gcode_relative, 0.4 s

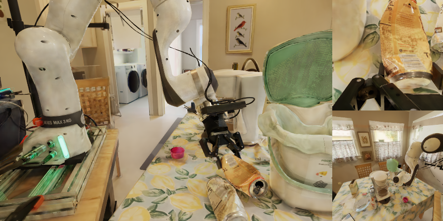R 515 -142 54, 10 -69 -72, -99 -13 -2, 67. Camera 260 -633 383, 12 96 -27, 99 -14 -4

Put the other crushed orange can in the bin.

G91 G1 X-13.3 Y-9.0 Z47.6 A3.4 B1.8 C-0.4 S65.8
